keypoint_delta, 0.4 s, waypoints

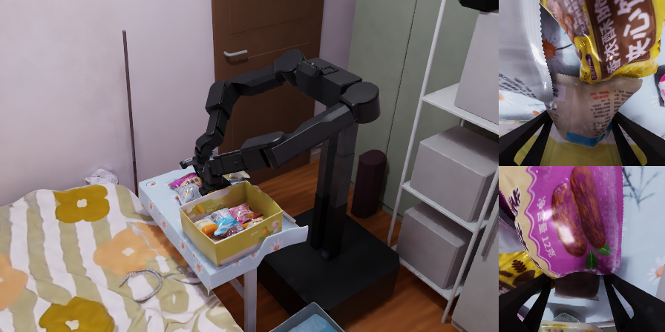R -211 1219 1682, -10 99 -5, -43 0 90, 76. L -135 1207 1506, 1 100 -7, 85 3 53, 82. Camera 1241, 0 56 83, 100 0 0

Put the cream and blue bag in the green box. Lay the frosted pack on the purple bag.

R499502502495500509504500493 L499500499493499503509503508
